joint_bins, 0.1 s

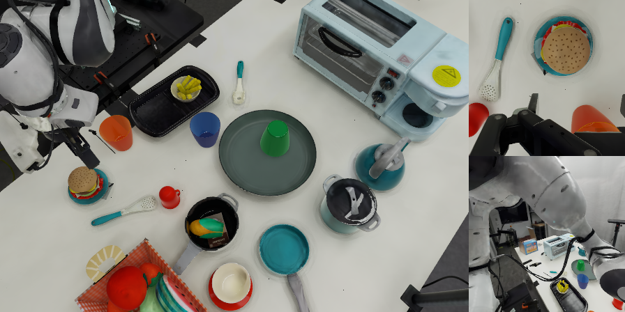R joints 8 12 -45 -135 15 143 -131, 404 -310 126, -1 0 -100, -99 11 1, 87. Camera 910 -370 857, -30 34 -89, 75 66 0

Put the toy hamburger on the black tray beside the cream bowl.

123 134 131 131 137 130 127 255
